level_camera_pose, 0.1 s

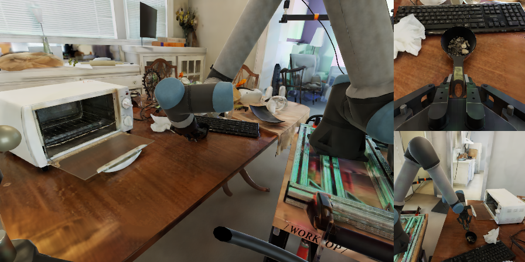R -3 328 670, 21 74 64, 95 0 -32, 19. Camera 374, 2 41 91, 100 -4 0
R499582418521574564595500468019

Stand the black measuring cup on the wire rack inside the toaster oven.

R497576417518574565596500473000
